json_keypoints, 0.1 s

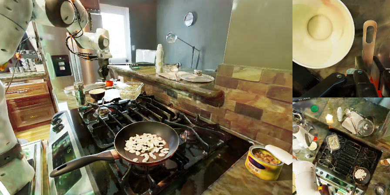R 495 505 126, -5 7 -100, 68 73 1, 13. Camera 197 -540 373, 50 79 -35, 84 -54 -1
{"arm": {"points": [502.1, 496.6, 246.0, 484.2, 492.8, 126.2, 506.8, 516.9, 126.6]}}

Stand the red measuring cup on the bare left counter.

{"arm": {"points": [532.9, 519.4, 228.1, 530.4, 508.0, 108.2, 542.6, 523.9, 108.2]}}
